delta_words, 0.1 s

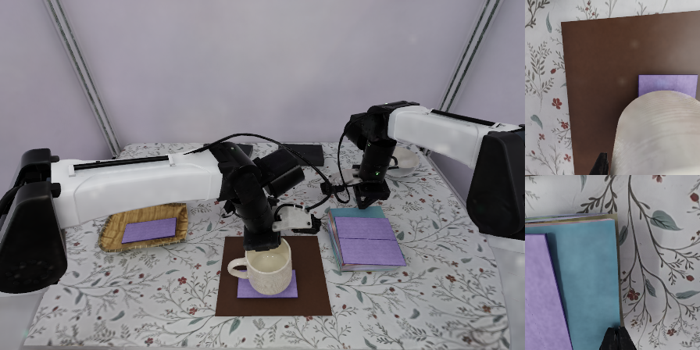R 246 503 480, 0 100 -1, 6 1 100, 0. L 11 485 354, 23 96 16, -1 17 -99, 11. Camera 578, -1 64 77, 100 1 0

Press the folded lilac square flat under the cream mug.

L right 4 up 4 ccw 1 close 11
